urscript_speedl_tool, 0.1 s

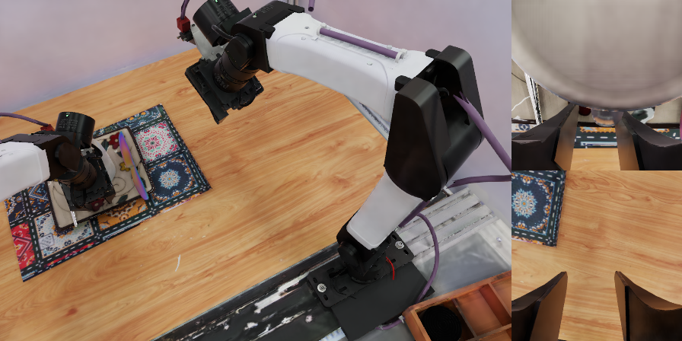R -74 530 502, -38 82 42, 74 0 67, 49. L -356 685 398, -22 91 35, 89 3 46, 36. Camera 721, -3 83 56, 100 4 0

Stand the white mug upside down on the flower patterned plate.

speedl(in_tool([0.000, 0.000, 0.000, 0.00, 0.00, 0.00]), a=5) # right
rq_move(108) # right
speedl(in_tool([0.000, 0.000, 0.000, 0.00, 0.00, 0.00]), a=5) # left
rq_move(147) # left
